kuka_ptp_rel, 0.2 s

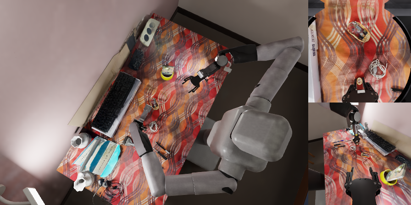R joints 51 101 -81 -126 61 -1 27, 328 -180 197, 41 74 -53, 87 -49 -1, 62. L joints -79 34 106 -72 -23 36 -57, 478 179 17, 0 -7 -100, -100 -6 1, 22. Camera 369 198 1252, 9 -17 -98, -88 -47 0

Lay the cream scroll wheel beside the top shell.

R: GRIP(62.5)
L: PTP_REL {A1 0.01, A2 -0.07, A3 -0.03, A4 0.05, A5 -0.07, A6 0.03, A7 -0.07}
L: GRIP(20.1)
